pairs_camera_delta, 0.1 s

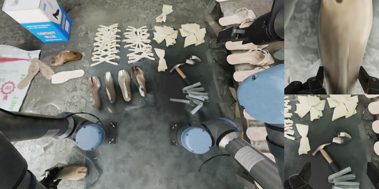R 326 -198 393, 4 -24 97, 100 5 -3, 88. L -490 476 637, 2 10 99, 3 99 -10, 57. Camera 751, -2 -23 -97

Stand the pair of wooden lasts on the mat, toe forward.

L: position x=+0 y=-1 z=-3 rotation rx=+0.0 ry=+0.1 rz=+0.0 grip=-41
